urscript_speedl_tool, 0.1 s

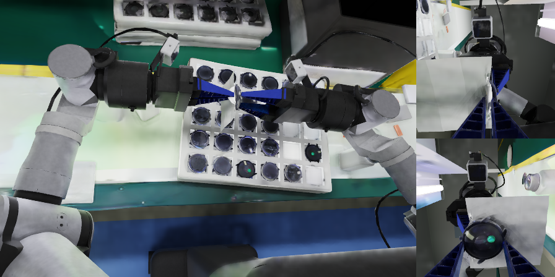R 170 500 240, -99 0 13, 0 100 0, 48. L 138 485 240, 100 1 5, 1 -100 1, 8. Camera 739, 19 94 28, 98 -19 0

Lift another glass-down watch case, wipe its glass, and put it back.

speedl(in_tool([0.000, 0.019, 0.008, -0.05, -0.01, -0.02]), a=5) # right
rq_move(178) # right
speedl(in_tool([0.000, 0.000, 0.000, 0.00, 0.00, 0.00]), a=5) # left
rq_move(255) # left
